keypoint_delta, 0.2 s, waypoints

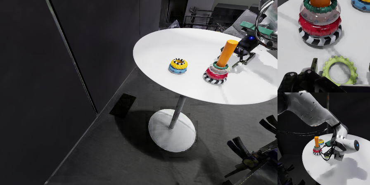R 461 363 569, -70 64 -31, -41 0 91, 88. Camera 403, 0 72 69, 100 0 0

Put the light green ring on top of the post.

R506515505507500495501501493
